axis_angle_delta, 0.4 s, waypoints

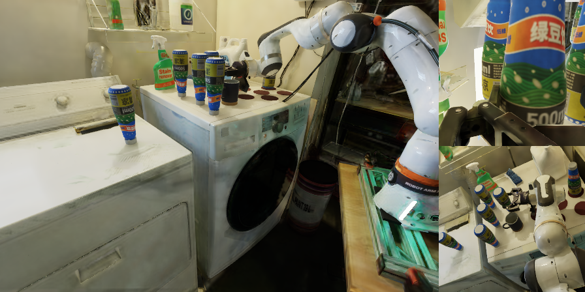R 795 -221 128, 71 70 -3, -70 71 -2, 88. Camera 330 718 308, 35 -80 -49, -91 -42 4

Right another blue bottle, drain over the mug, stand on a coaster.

position: 1.8 0.0 0.3; rotation: 0.60 -0.16 -0.78 2.5; gripper: 8.7
